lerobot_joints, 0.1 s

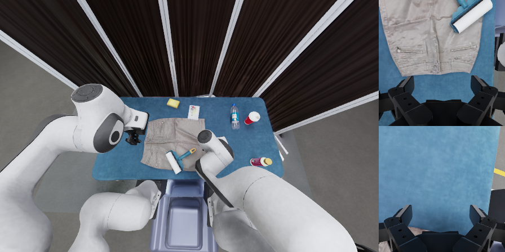R joints 12 -10 11 -163 -25 136 67, 291 -188 106, -9 -39 -92, -92 -31 23, 85. L joints 1 -41 1 -153 0 111 45, 327 257 319, -1 -1 -100, -100 -2 1, 85. Camera 190 -3 874, 35 3 -94, 11 -99 1
{"right_j1.pos": 11.6, "right_j2.pos": -10.1, "right_j3.pos": 11.3, "right_j4.pos": -163.2, "right_j5.pos": -24.8, "right_j6.pos": 136.5, "right_j7.pos": 67.0, "right_grip.pos": 100, "left_j1.pos": 1.0, "left_j2.pos": -40.6, "left_j3.pos": 0.7, "left_j4.pos": -152.9, "left_j5.pos": -0.2, "left_j6.pos": 111.4, "left_j7.pos": 45.3, "left_grip.pos": 100}

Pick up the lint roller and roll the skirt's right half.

{"right_j1.pos": 15.2, "right_j2.pos": -10.8, "right_j3.pos": 8.8, "right_j4.pos": -163.6, "right_j5.pos": -13.1, "right_j6.pos": 140.2, "right_j7.pos": 54.4, "right_grip.pos": 100, "left_j1.pos": 1.0, "left_j2.pos": -40.6, "left_j3.pos": 0.7, "left_j4.pos": -152.9, "left_j5.pos": -0.2, "left_j6.pos": 111.4, "left_j7.pos": 45.3, "left_grip.pos": 100}
